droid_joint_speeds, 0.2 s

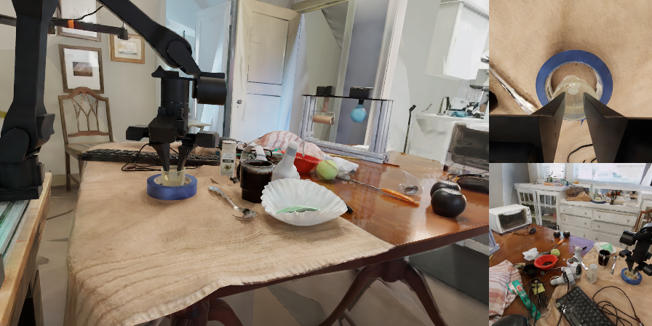R joints -11 97 63 -56 0 111, 281 -57 69, 0 0 -100, -84 54 0, 22. Camera 124 -673 241, 46 86 -23, 89 -46 8

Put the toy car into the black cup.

[0.00, -0.02, 0.02, -0.04, 0.00, 0.00, 0.75]
